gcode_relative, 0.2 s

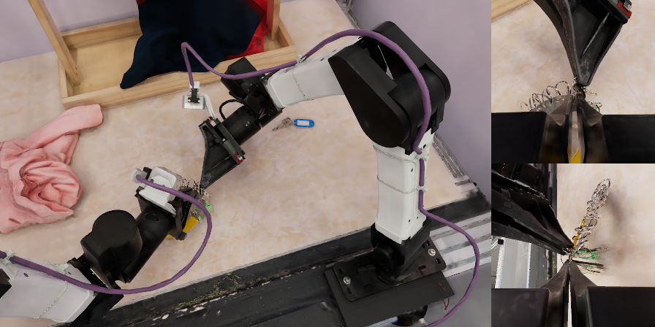R 243 -24 88, -30 91 -28, 63 -3 -77, 1. L 222 9 89, 68 -72 -15, -73 -69 0, 6. Camera -118 3 724, 50 -15 -85, -30 -95 -1

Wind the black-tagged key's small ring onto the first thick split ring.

T1 G91 G1 X-0.2 Y-0.1 Z-0.7 A0.0 B0.0 C0.0 S0.0
T2 G91 G1 X0.2 Y0.3 Z1.3 A-0.4 B0.0 C-0.4 S0.0
